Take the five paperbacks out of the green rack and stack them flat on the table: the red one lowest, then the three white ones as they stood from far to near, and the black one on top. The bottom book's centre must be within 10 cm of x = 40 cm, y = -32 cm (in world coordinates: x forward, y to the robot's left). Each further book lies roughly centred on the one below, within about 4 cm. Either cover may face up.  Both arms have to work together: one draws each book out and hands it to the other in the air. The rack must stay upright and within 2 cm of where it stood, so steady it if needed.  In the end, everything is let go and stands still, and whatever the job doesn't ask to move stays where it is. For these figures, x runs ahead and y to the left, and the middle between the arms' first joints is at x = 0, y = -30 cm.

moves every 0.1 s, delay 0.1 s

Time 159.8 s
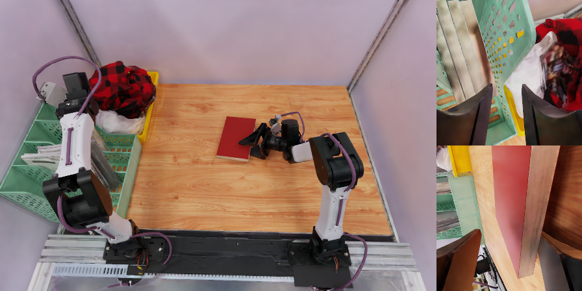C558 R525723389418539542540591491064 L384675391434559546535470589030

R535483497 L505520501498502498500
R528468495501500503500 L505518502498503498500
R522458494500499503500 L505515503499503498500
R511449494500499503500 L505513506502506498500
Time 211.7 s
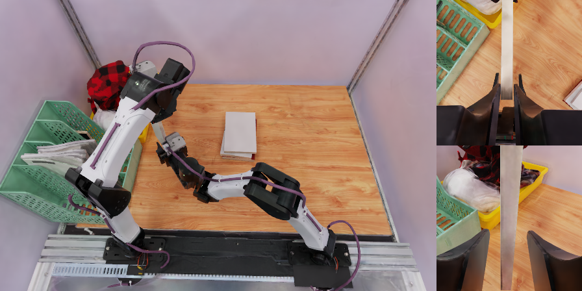C558 R451690376446488583584499555031 L453656377459567561584502554012

R501497500501500501483
R500498500500500501488
R500498499501500501488
R500498499501500501488
R500498499
R500498499
R500498499
R500498499
R500498499
R500498499
R500498499
R500498499
hold
R500498499
L499501500499500500520
L499501500499500500520
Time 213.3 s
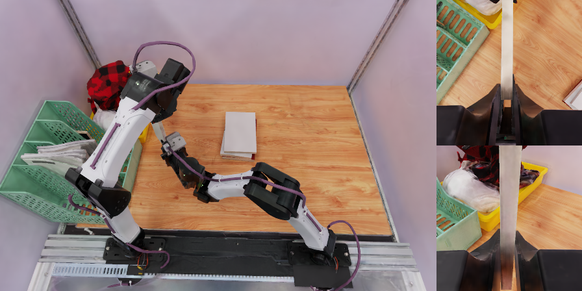C558 R451690376446488583584499554012 L453656377459567562584502554012

L499501500499500500519
R499502499 L501502500
R499504499 L501502500
R499505499 L502502500
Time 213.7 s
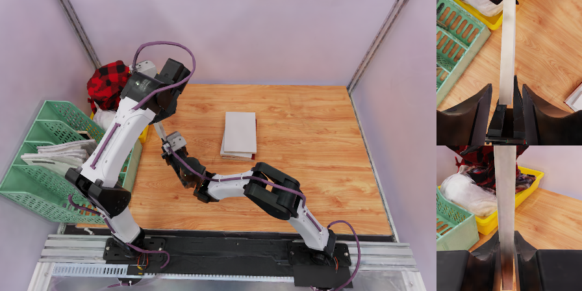C558 R452688377447486584585498553012 L452656377458567562584503555031

R498505499 L502502500
R498504499 L508490491502502500500
R498504499 L514479483506502502500
R499504500 L512468477512503503500
R499504500 L506461474518502504500
R511500504492498501490 L482471480518494503500
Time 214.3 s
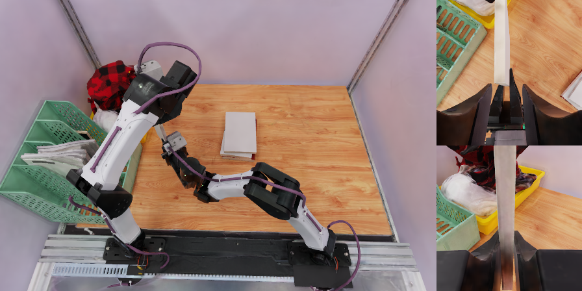C558 R452689376447486584584500553012 L458652374460563566586502550031

R524495509486498504490 L461478484518487501500
R536489514480497507490 L448490493514481499500
R545471521478499512490 L447498502511478497500
R545457524477499516490 L450505509508477496500
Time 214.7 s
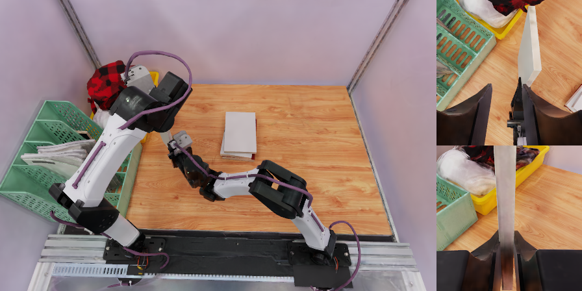C558 R458696378444500583583506555012 L449647368453554570582498557031

R542459522477498517490 L454511511505478495500
R539472518475496515490 L457513510503479495500
R537486516474495512490 L458513508503480494500
R537495515472495511490 L461514507502481493500
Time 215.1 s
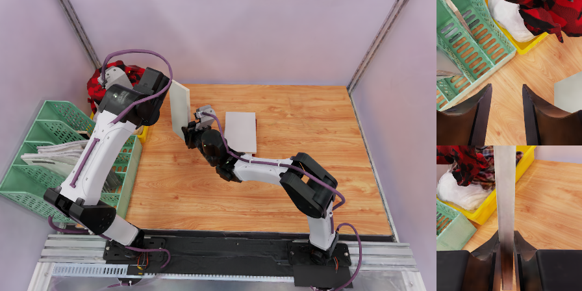C558 R471685387444509583580530551012 L433651371439554557566496575031

R538496514473495511490 L464519508500482492500
R538493514474494513490 L467520509499483492500
R537487514476494515490 L469524511498483492500
R536484513478494516490 L470526511497484492500
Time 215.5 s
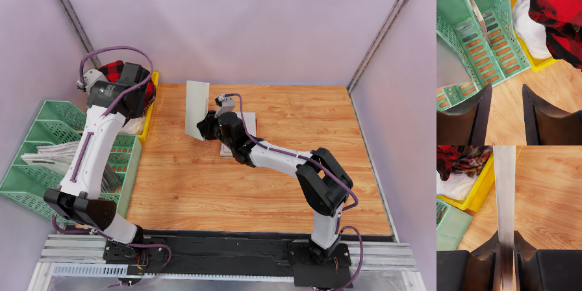C558 R484690393441528576576550541012 L419655373430557543550495587031

R535482512479494517490 L470525510498484492500
R533482509480494518490 L470523509498485492500
R533480507481493519490 L471521509499485493500
R533482505482493520490 L473520509500486493500
